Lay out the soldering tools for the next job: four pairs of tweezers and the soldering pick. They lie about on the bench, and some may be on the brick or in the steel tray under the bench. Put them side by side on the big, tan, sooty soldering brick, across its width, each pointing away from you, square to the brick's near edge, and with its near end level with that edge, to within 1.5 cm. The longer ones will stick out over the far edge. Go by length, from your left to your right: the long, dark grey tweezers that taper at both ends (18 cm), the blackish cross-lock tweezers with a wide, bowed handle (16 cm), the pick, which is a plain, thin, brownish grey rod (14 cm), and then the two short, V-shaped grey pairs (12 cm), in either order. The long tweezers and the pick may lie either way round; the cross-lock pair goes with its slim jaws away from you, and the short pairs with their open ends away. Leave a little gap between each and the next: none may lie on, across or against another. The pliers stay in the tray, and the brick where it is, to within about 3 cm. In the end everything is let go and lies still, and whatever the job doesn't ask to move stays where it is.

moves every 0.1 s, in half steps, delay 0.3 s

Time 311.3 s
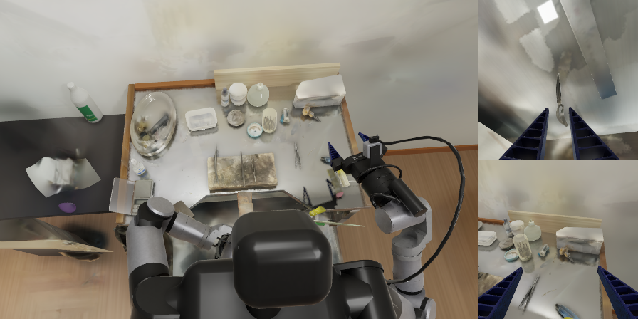C566 R579718369467523592594500534104e609732249 L479813299482597516469510406029e438718302

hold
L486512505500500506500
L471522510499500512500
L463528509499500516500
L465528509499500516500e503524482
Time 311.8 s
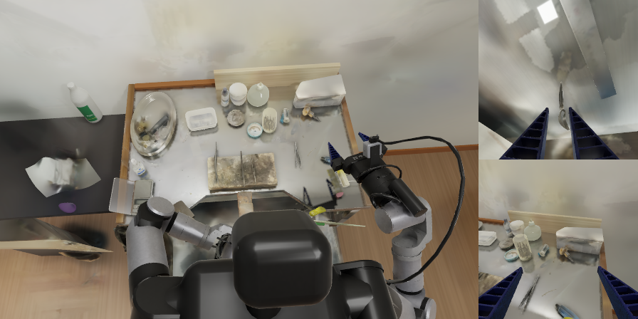C566 R579718369467523592594500534104e609732249 L479814300481597517469510406029e439719301

L469528508499500512500e496526480
L478528504500498506500
L486526505
L490522503
L494516502
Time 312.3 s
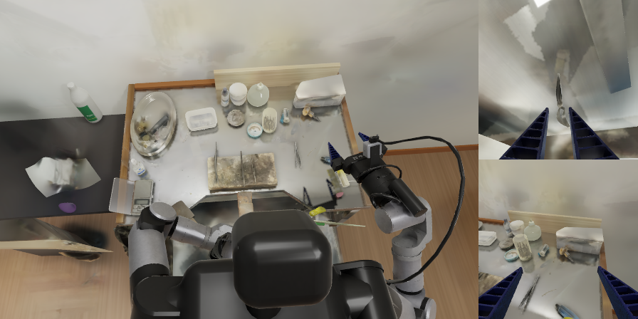C566 R579718369467523592594500534104e609732249 L470821303470594516468506405029e439723298

L496512500e495520482
L498508500e495518484
L498504498
hold
hold
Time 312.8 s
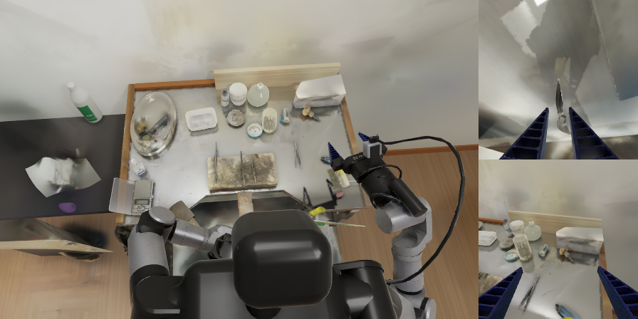C566 R579718369467523592594500534104e609732249 L469825303470594516467505406029e438725296

hold
L500500500500500502471
L500500500500500502471
L500500500500500500485
L500500500500500500494
L500500500500500500494
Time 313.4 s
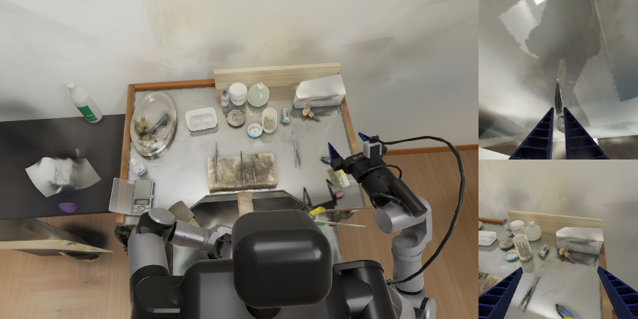C566 R579718369467523592594500534104e609732249 L469825303469594516468505406007e438726296

L500500500500500500494
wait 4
L508486495
L517470489
L529456482500496498494
L534450477498492496494
L532456478498492496494
L525464484500492498494
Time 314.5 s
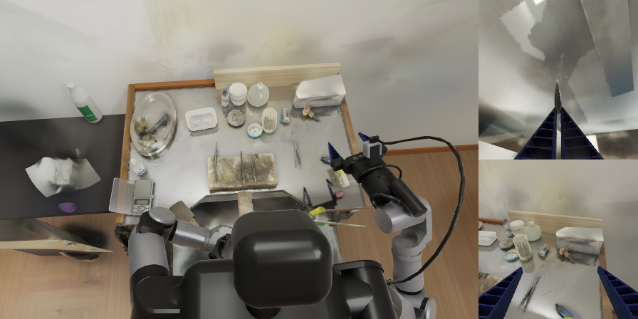C566 R579718369467523592594500534104e609732249 L471820301469594515469505405007e439725297

L515480491
L506494500e505490510
Le503490510
hold
hold
